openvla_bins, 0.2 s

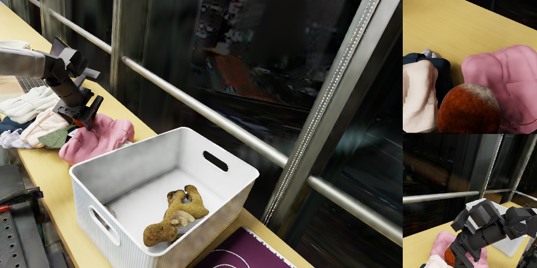R -394 -29 833, 2 43 90, 93 33 -17, 70. Camera 551, 21 -85 -48

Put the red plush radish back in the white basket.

128 128 128 128 127 129 105
